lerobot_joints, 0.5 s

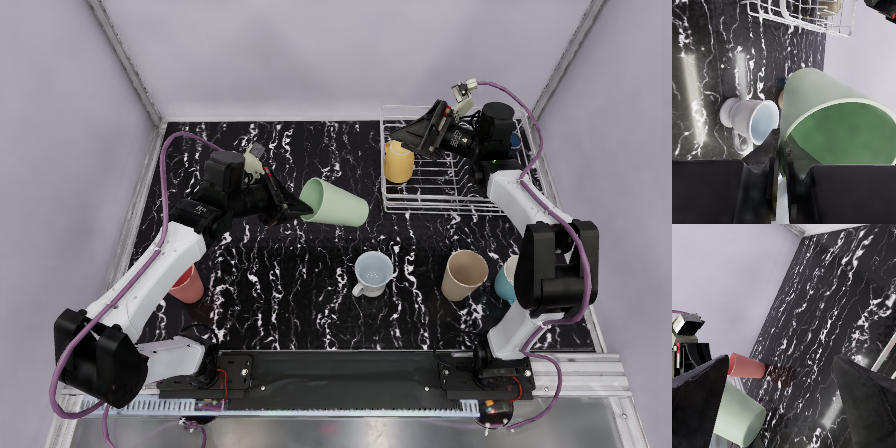R joints 4 98 70 16 -52 46, 440 -125 270, 55 82 -11, 43 -40 -81, 87. L joints -22 70 57 -22 28 -54, 281 83 237, 50 -70 -50, 2 -57 82, 5. Camera -174 12 952, 50 1 -86, 0 -100 -1
{"right_j1.pos": 3.6, "right_j2.pos": 97.8, "right_j3.pos": 70.1, "right_j4.pos": 16.4, "right_j5.pos": -51.9, "right_j6.pos": 46.0, "right_grip.pos": 100, "left_j1.pos": -21.7, "left_j2.pos": 70.4, "left_j3.pos": 57.4, "left_j4.pos": -22.3, "left_j5.pos": 28.2, "left_j6.pos": -53.7, "left_grip.pos": 6}

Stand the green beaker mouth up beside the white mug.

{"right_j1.pos": 2.3, "right_j2.pos": 112.9, "right_j3.pos": 90.3, "right_j4.pos": -6.4, "right_j5.pos": -55.3, "right_j6.pos": 11.3, "right_grip.pos": 100, "left_j1.pos": -35.4, "left_j2.pos": 72.4, "left_j3.pos": 71.0, "left_j4.pos": -52.8, "left_j5.pos": 2.9, "left_j6.pos": -47.6, "left_grip.pos": 0}
